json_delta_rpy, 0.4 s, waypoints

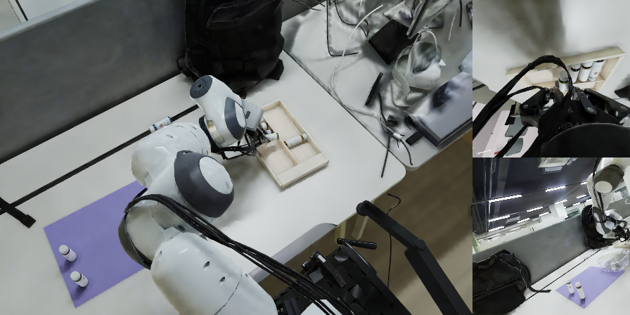R 551 -385 60, -20 -49 -85, 93 -37 0, 21. Camera 37 102 1117, 41 -30 -86, -59 -81 0

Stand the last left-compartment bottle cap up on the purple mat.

{"arm": {"position": {"x": 27.0, "y": 166.0, "z": 59.2}, "rotation": {"roll": 25.3, "pitch": -7.4, "yaw": 1.2}, "grip": 0.01}}
